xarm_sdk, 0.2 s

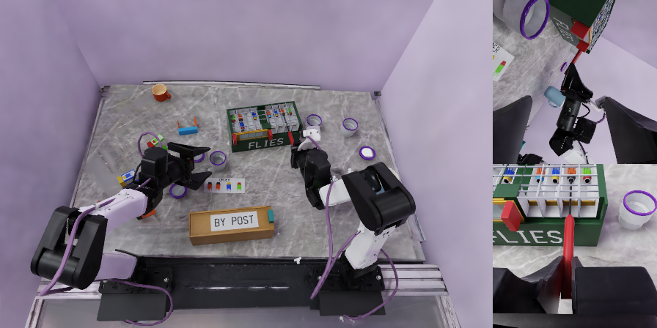R 415 -177 93, 96 18 -21, 18 -98 0, 12. L 326 116 146, 71 -55 -44, 52 -1 85, 82. Camera -164 16 965, 51 -3 -86, -1 -100 2
right.set_servo_cartesian([415.1, -177.4, 92.7, -179.0, -78.0, 9.3])
right.set_gripper_position(113)
left.set_servo_cartesian([325.7, 116.3, 145.8, 117.3, 16.5, 60.3])
left.set_gripper_position(797)

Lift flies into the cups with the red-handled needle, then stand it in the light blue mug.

right.set_servo_cartesian([417.6, -177.4, 92.4, -179.3, -77.9, 9.5])
right.set_gripper_position(0)
left.set_servo_cartesian([325.7, 116.3, 145.9, 117.2, 16.5, 60.3])
left.set_gripper_position(795)
